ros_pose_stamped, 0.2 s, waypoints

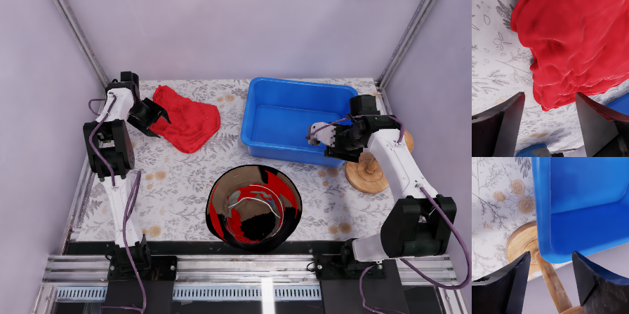R 322 -303 174, 38 16 -91, 92 -14 36, 50. L 487 301 66, 24 -22 -94, 73 -59 33, 60. Camera -186 16 976, 51 1 -86, 0 -100 -2
right_pose: {position: {x: 0.3220, y: -0.3033, z: 0.1743}, orientation: {x: 0.729, y: 0.651, z: 0.200, w: 0.068}}
right_gripper: {position: 0.0496}
left_pose: {position: {x: 0.4873, y: 0.3011, z: 0.0660}, orientation: {x: 0.890, y: 0.423, z: 0.063, w: 0.155}}
left_gripper: {position: 0.0598}

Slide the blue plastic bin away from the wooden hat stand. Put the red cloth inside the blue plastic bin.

right_pose: {position: {x: 0.3250, y: -0.3014, z: 0.1461}, orientation: {x: 0.733, y: 0.652, z: 0.184, w: 0.060}}
right_gripper: {position: 0.0493}
left_pose: {position: {x: 0.4911, y: 0.2909, z: 0.0384}, orientation: {x: 0.893, y: 0.419, z: 0.060, w: 0.151}}
